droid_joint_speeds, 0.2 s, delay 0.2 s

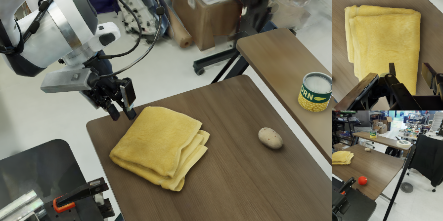R joints 34 41 8 -114 -58 137 51, 464 320 72, 30 -38 -88, -55 68 -48, 45. Camera 244 -400 894, 28 62 -73, 91 -41 0

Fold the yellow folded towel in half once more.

[0.01, 0.12, -0.03, 0.07, -0.06, 0.04, 0.06, 0.50]
